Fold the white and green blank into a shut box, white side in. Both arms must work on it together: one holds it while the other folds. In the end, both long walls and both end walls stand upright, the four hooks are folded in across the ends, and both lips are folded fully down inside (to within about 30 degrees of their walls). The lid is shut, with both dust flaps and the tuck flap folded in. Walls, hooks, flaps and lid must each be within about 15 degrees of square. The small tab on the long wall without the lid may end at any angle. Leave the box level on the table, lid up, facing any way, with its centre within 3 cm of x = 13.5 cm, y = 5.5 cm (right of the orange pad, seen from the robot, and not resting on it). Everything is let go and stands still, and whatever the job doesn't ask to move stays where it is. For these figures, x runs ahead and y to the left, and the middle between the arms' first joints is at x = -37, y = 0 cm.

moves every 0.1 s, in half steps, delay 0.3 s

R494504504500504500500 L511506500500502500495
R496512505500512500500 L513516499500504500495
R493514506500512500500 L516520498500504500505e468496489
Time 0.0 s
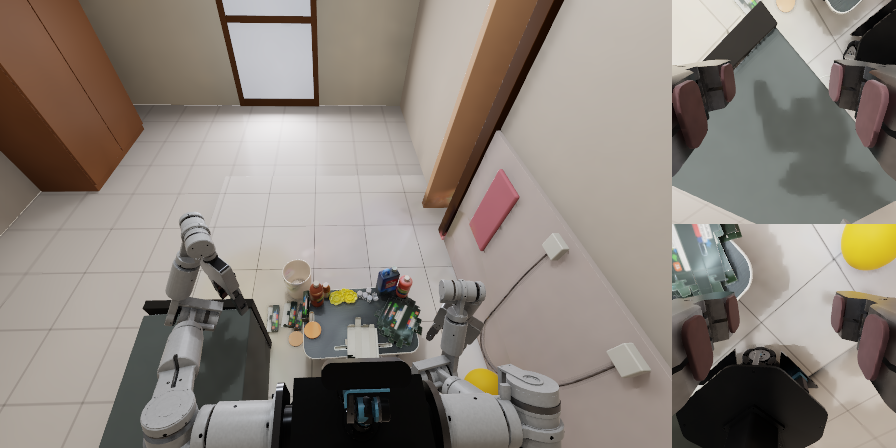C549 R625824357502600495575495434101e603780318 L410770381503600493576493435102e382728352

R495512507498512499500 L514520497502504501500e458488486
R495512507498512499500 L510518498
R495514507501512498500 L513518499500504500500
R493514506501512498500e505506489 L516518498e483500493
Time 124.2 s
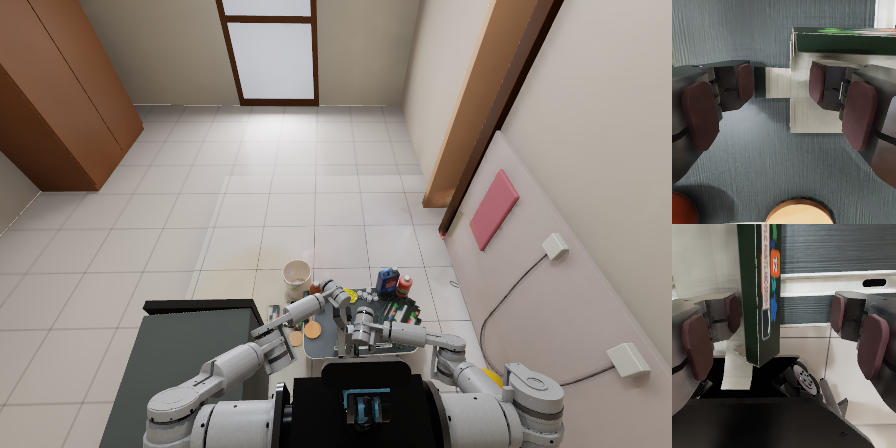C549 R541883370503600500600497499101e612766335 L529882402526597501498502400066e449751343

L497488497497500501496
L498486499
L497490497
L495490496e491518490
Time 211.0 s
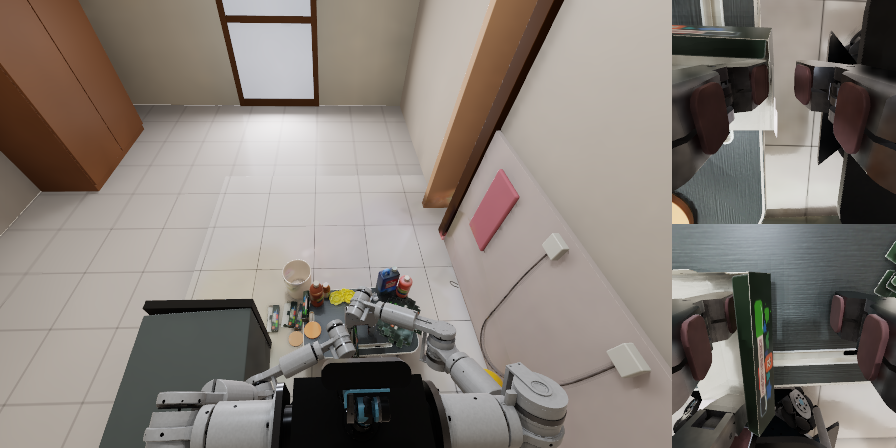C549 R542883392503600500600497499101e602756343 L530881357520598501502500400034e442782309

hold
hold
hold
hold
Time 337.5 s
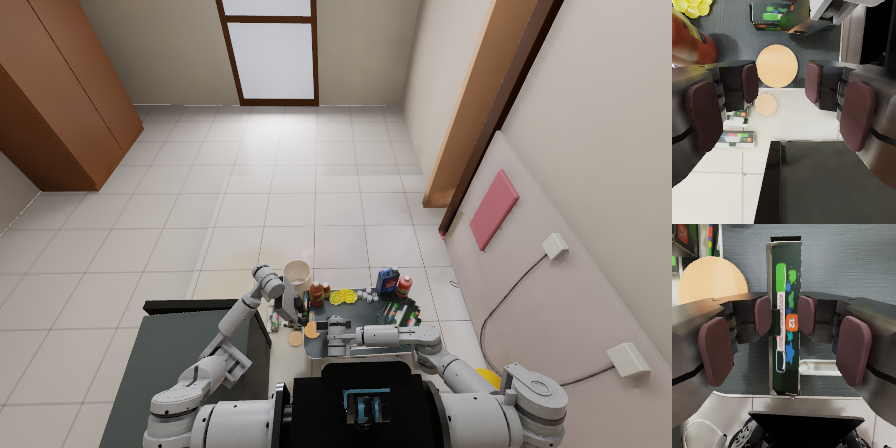C549 R505874392496596529600504502041e588754339 L472838393528596502504501400057e402770332

R504500500499500502507
R504500500
hold
hold
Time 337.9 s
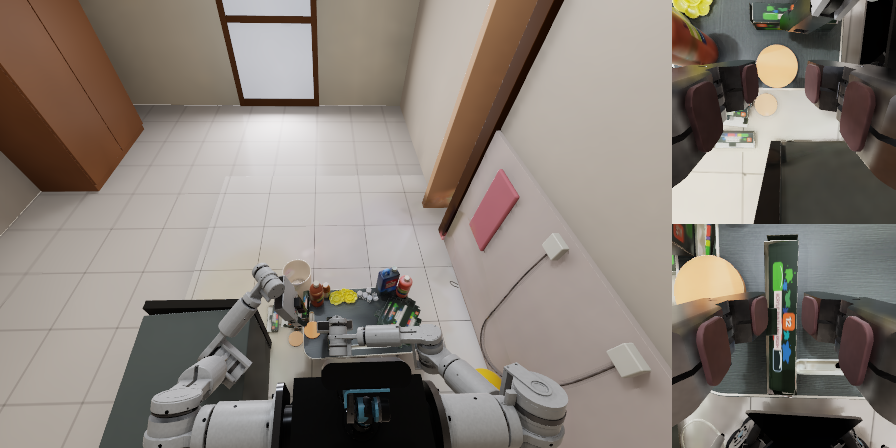C549 R506874392495596529600504503046e589754339 L472838393528596502504501400057e402770332

hold
hold
hold
hold
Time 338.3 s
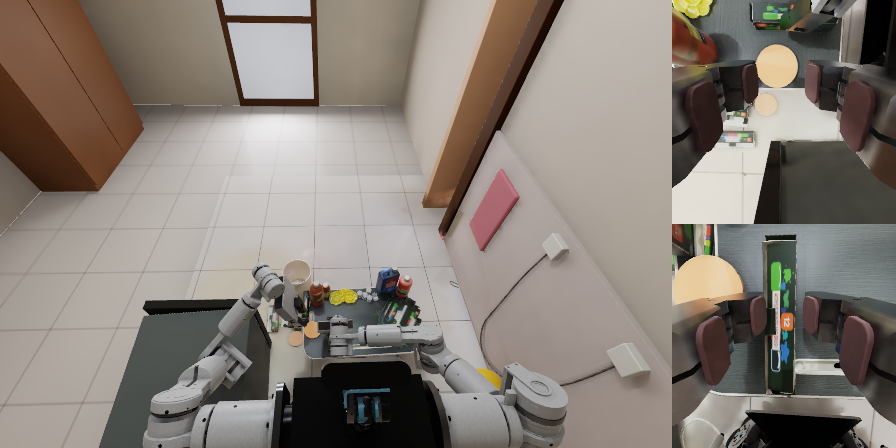C549 R506874392495596529600505503045e590754339 L472838393528596502504501400057e402770332

hold
hold
hold
R500492500
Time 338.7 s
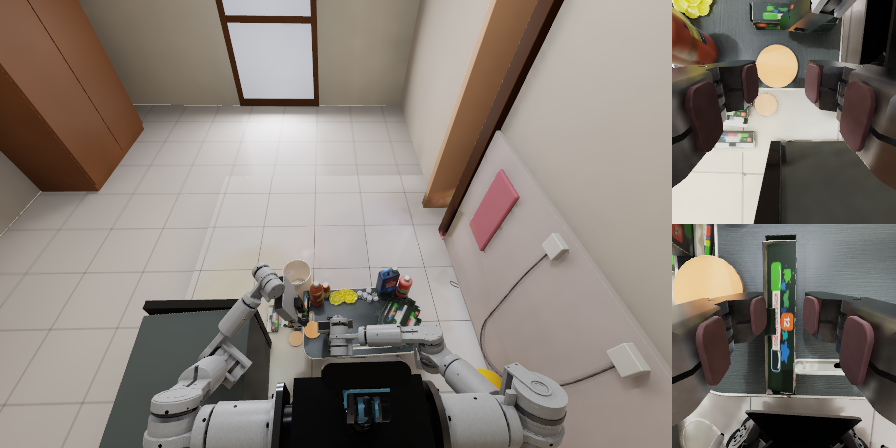C549 R506874392495596529600505503046e590754339 L472838393528596502504501400057e402770332

R500484500
R498488490507500499490
R494494482512500497490
R494498478510498496500
R492496477510498496500
R497498488506498496500
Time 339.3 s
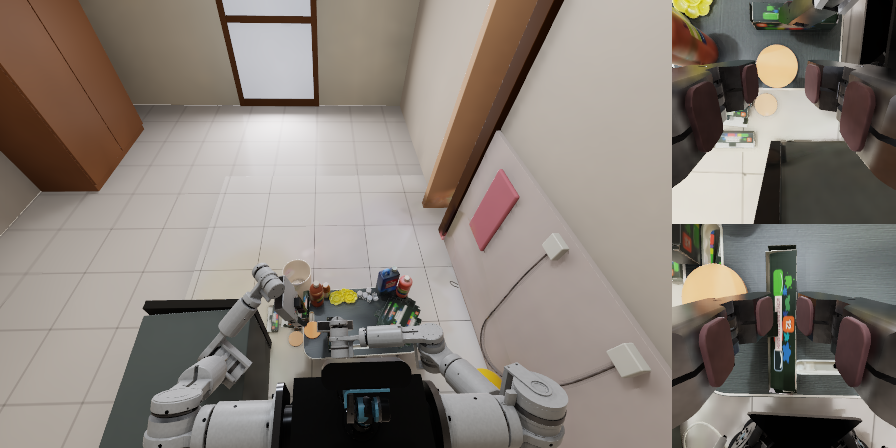C549 R506871391496594533600504502033e590755339 L472838393528596502504501400057e402770332

R497502488503498499493
R499500487503500499495
R500500485
R499500487503500499500
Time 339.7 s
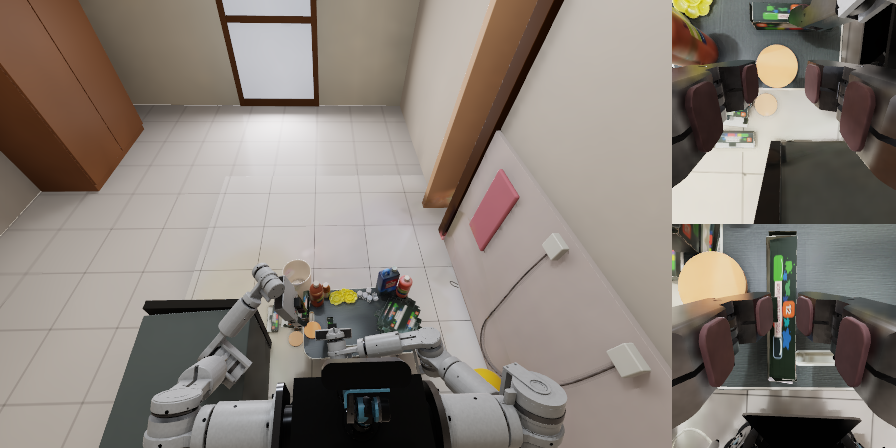C549 R506871389498592538600501503024e589757337 L472838393528596502504501400057e402770332

R498500488
R498502488
R498502488503500499500
R499500493
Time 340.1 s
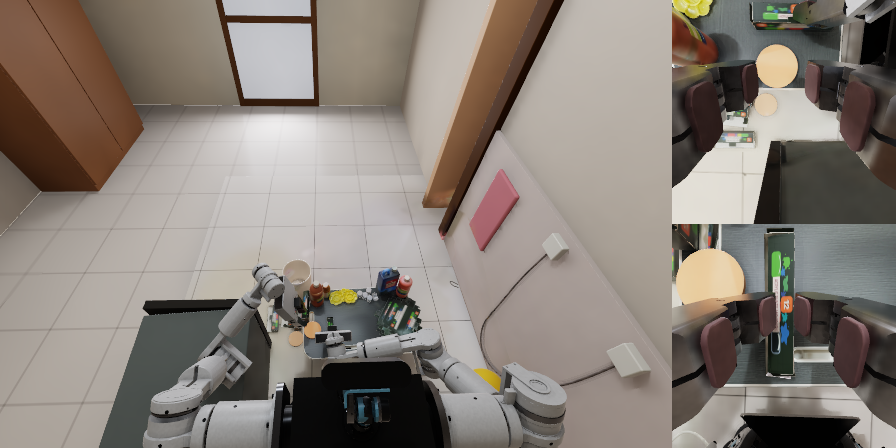C549 R506871386499592539600500502026e589757336 L472838393528596502504501400057e402770332

R499502493
R501502494
R500502496
R501504494
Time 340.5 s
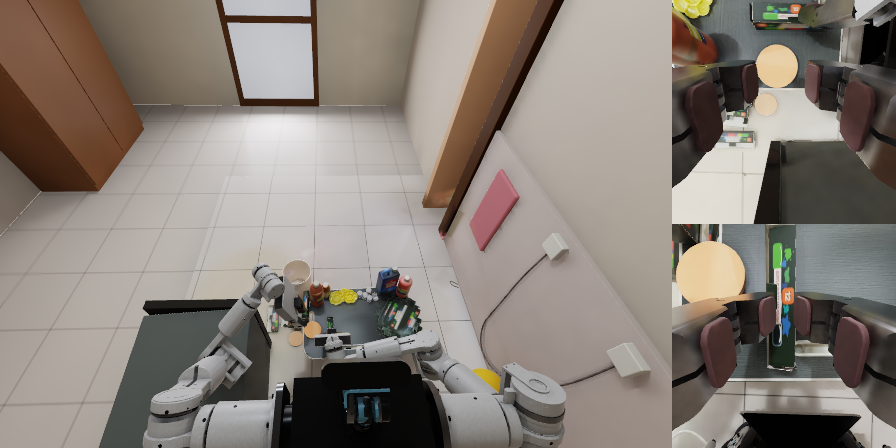C549 R506871384499591541600500502024e588758335 L472838393528596502504501400057e402770332

R501504494
R500502496
R500500496
R500502496
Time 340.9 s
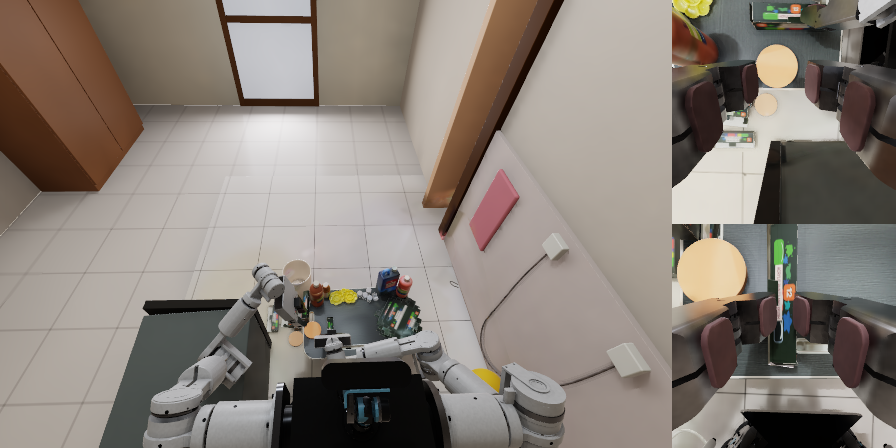C549 R506872383499591541600500502025e588759335 L472838393528596502504501400057e402770332

R500502496
R500502496
R500502496
R500502496
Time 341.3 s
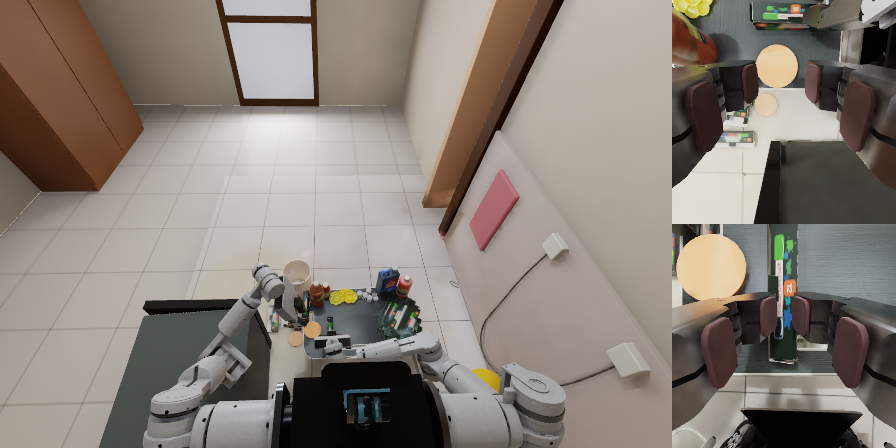C549 R506872382499591541600500502025e588759334 L472838393528596502504501400057e402770332

R502502496
R500502496
R500502496
hold
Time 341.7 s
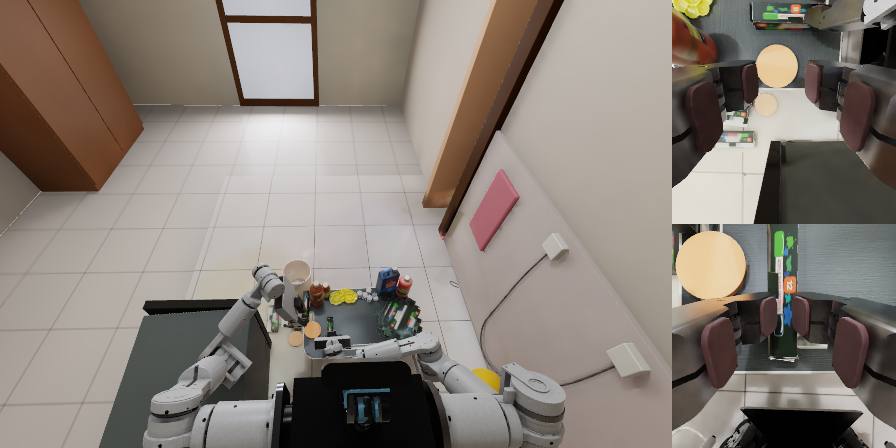C549 R506872381499591541600500502026e588759334 L472838393528596502504501400057e402770332

hold
hold
hold
hold
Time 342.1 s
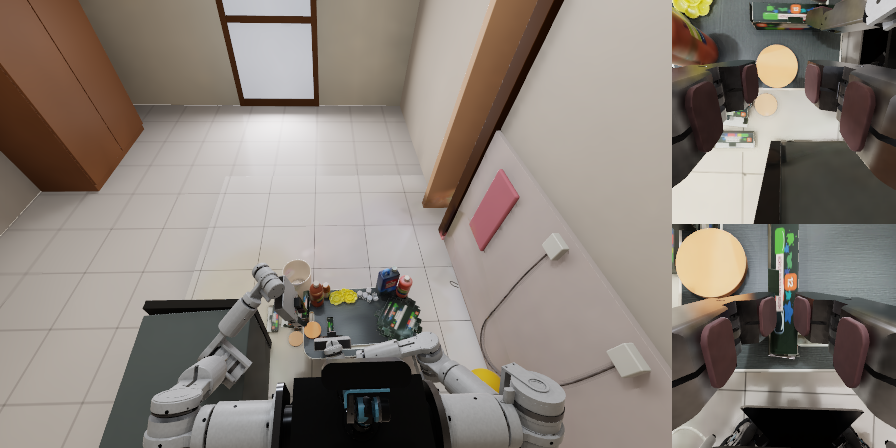C549 R506873381499591541600500502024e588759334 L472838393528596502504501400057e402770332

hold
hold
hold
hold
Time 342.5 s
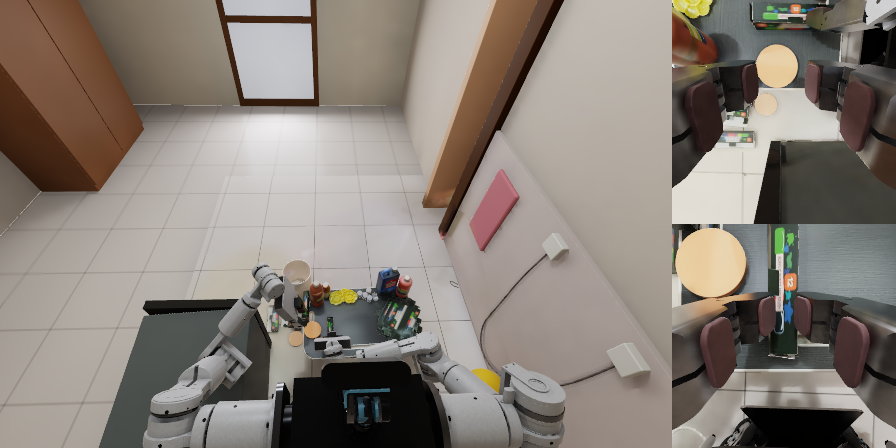C549 R506873381499591541600500502025e588759334 L472838393528596502504501400057e402770332

hold
hold
hold
hold
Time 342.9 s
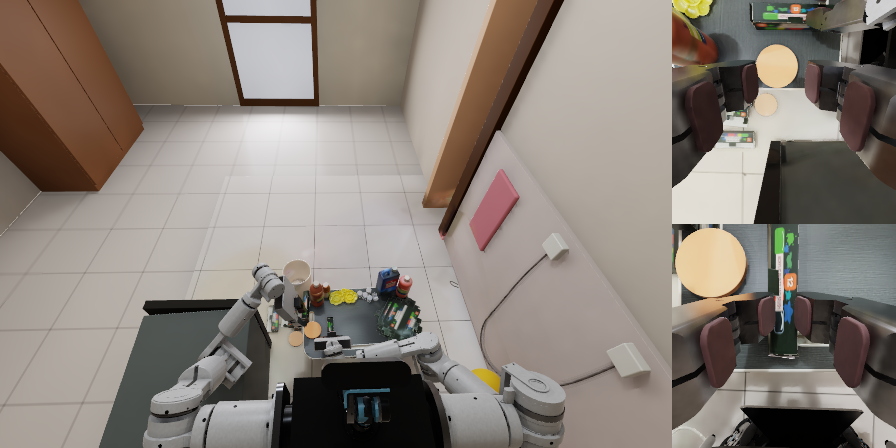C549 R506873381499591541600500502026e588759334 L472838393528596502504501400057e402770332

hold
hold
hold
hold
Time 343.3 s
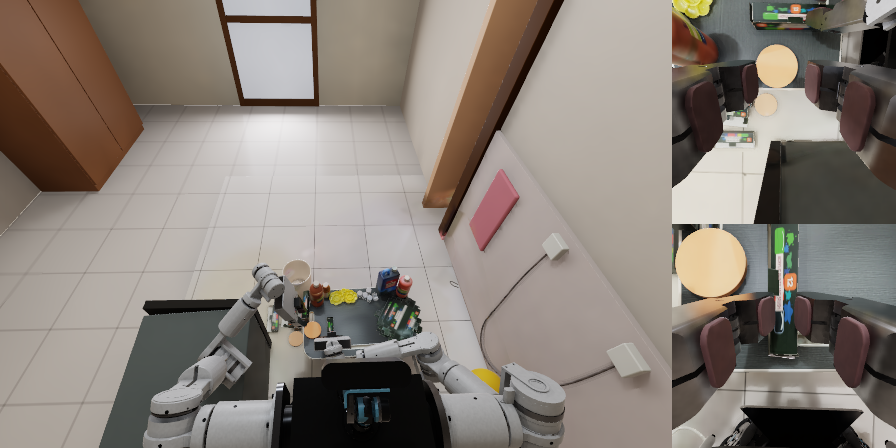C549 R506873381499591541600500502026e588759334 L472838393528596502504501400057e402770332

hold
hold
hold
hold
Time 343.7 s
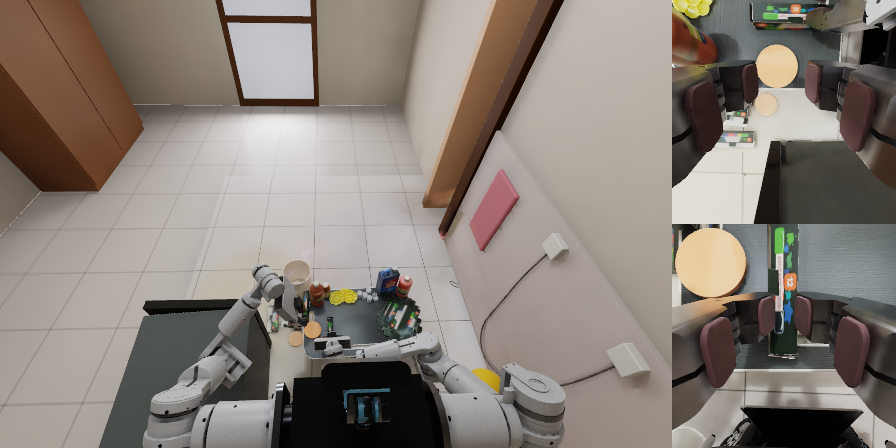C549 R506873381499591541600500502026e588759334 L472838393528596502504501400057e402770332

hold
hold
hold
hold
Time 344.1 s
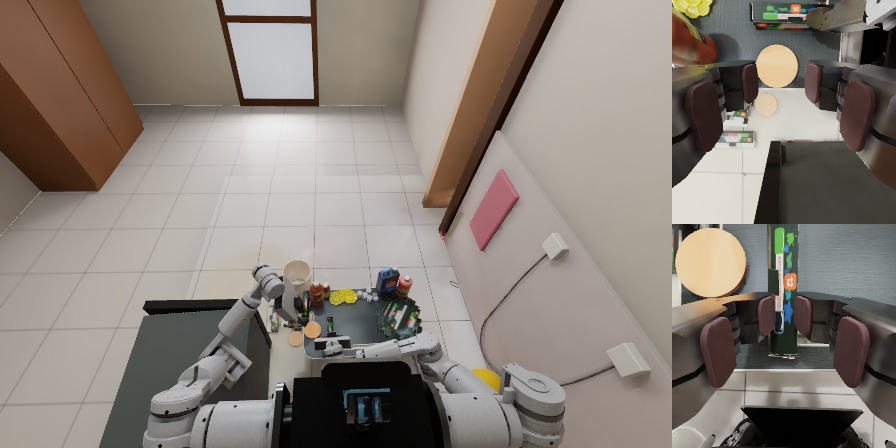C549 R506873381499591541600500502025e588759334 L472838393528596502504501400057e402770332

hold
hold
hold
hold
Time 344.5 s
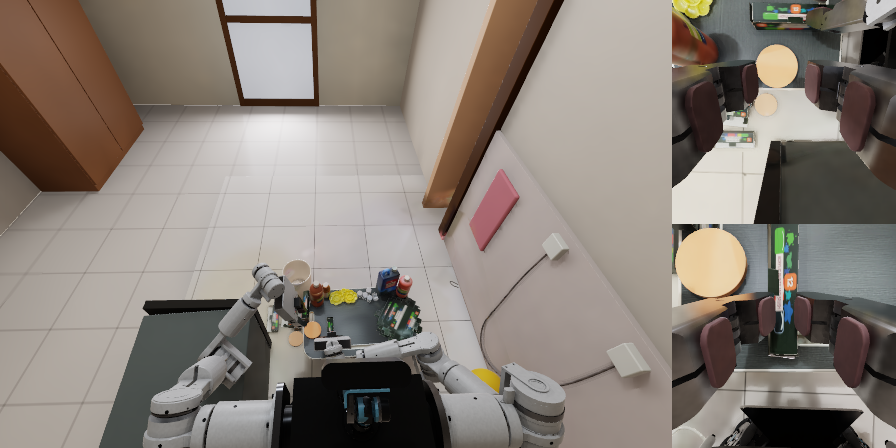C549 R506873381499591541600500502025e588759334 L472838393528596502504501400057e402770332

hold
hold
hold
hold
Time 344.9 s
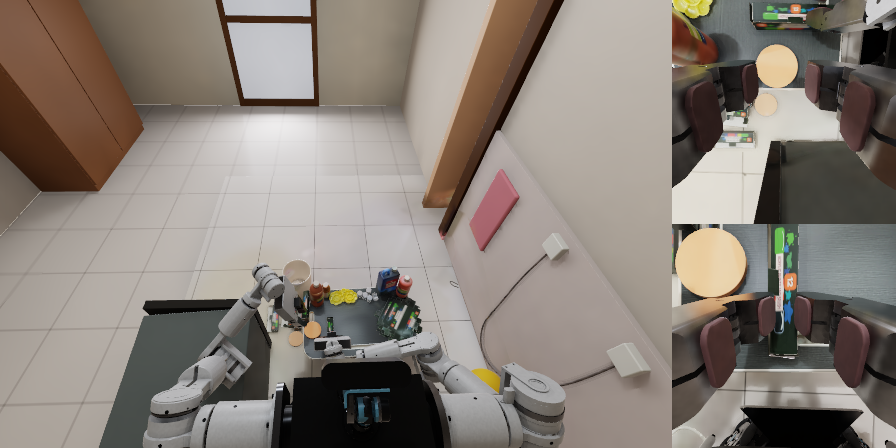C549 R506873381499591541600500502025e588759334 L472838393528596502504501400057e402770332

hold
hold
hold
hold
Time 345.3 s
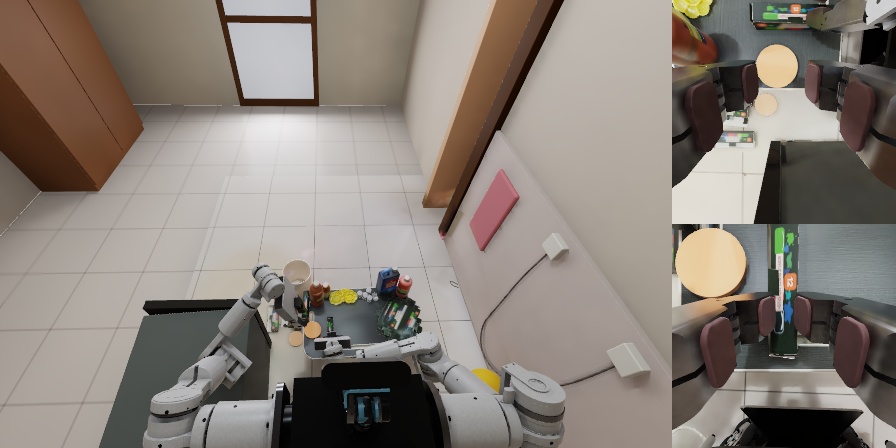C549 R506873381499591541600500502027e588759334 L472838393528596502504501400057e402770332

hold
hold
hold
hold
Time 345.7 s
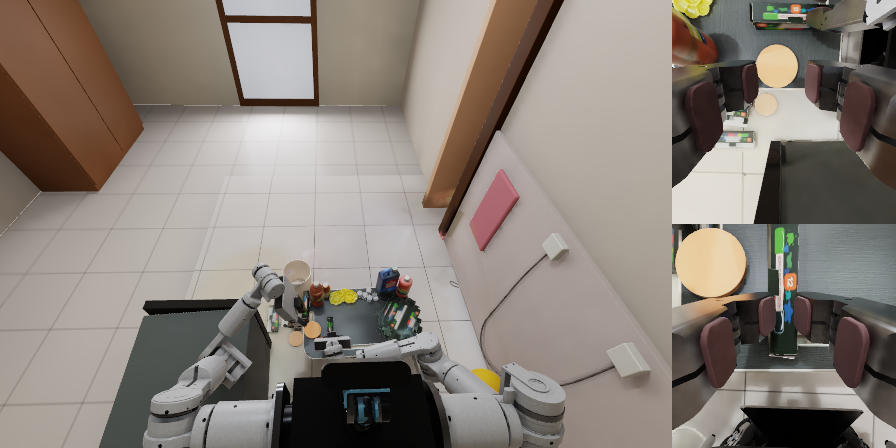C549 R506873381499591541600500502025e588759334 L472838393528596502504501400057e402770332

hold
hold
hold
hold
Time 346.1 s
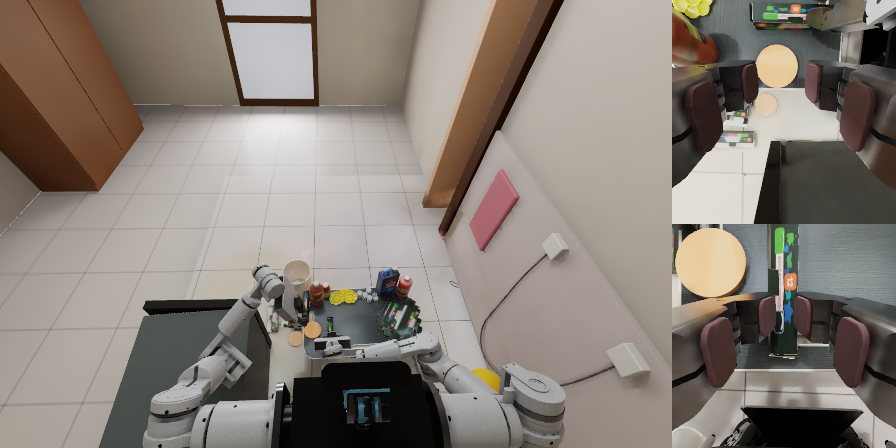C549 R506873381499591541600500502025e588759334 L472838393528596502504501400057e402770332

R500502500500500500494
R497502501500500500495
R497502501
R498502499
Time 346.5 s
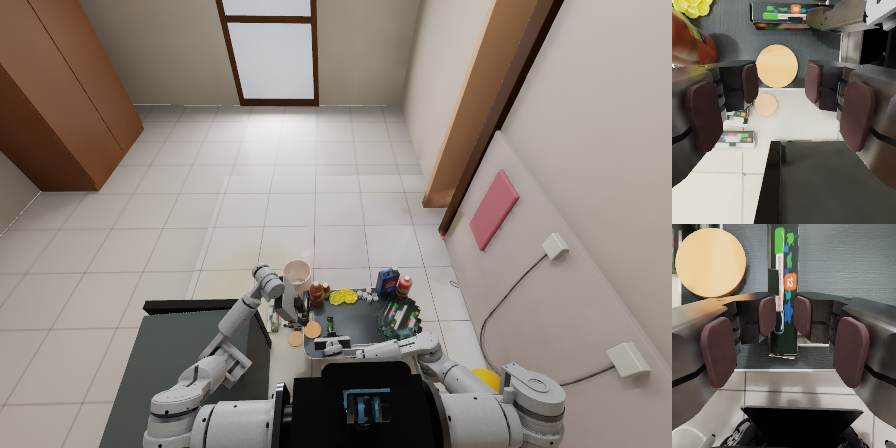C549 R506873381499591541600500502021e588759334 L472838393528596502504501400057e402770332

R500502500
R500504500
R498504499
R500504500
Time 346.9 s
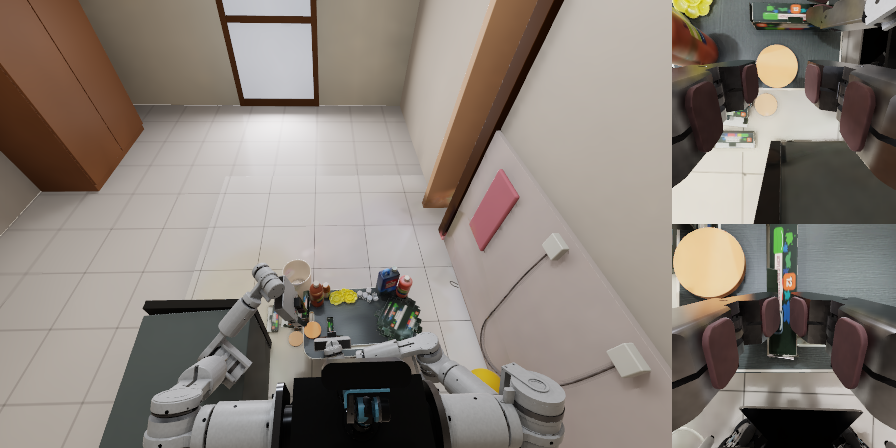C549 R506873381500591541600499502022e588760334 L472838393528596502504501400057e402770332

R500500500
R500500500
hold
hold
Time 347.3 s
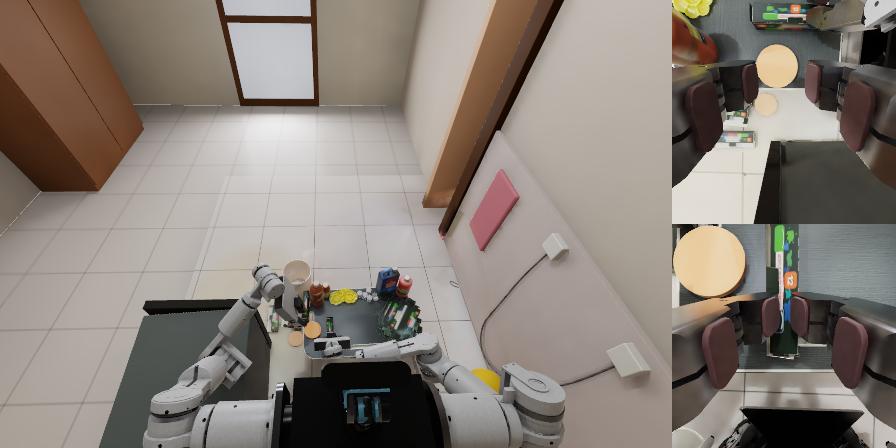C549 R506874381500591541600499503023e588760333 L472838393528596502504501400057e402770332

hold
R500498500
R500498500500500500506
R500500500500500500506
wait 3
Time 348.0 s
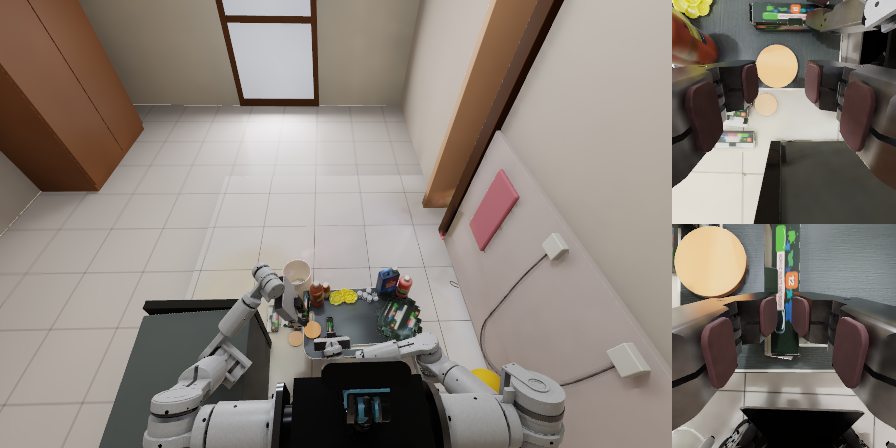C549 R505873381499591541600500503028e587760333 L472838393528596502504501400057e402770332

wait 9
R500502500
hold
R500502504
R499502508
R500500511
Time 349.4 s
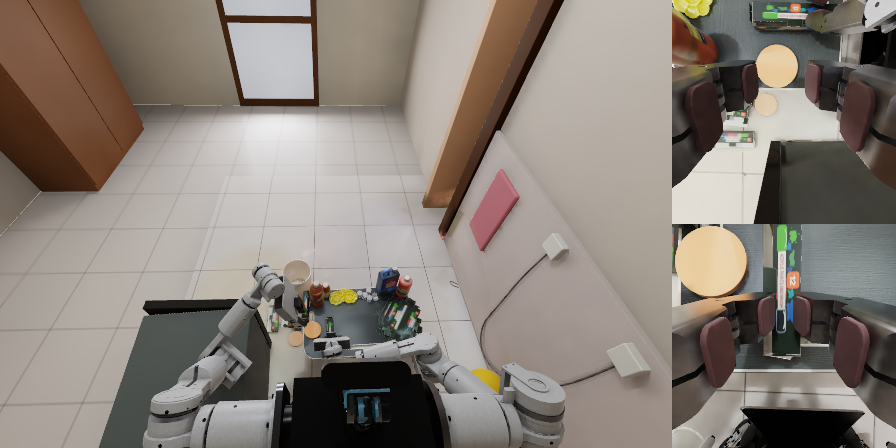C549 R505873381499591541600500503028e587760333 L472838393528596502504501400057e402770332

R500500511
R501500509
R499500506
R499500506
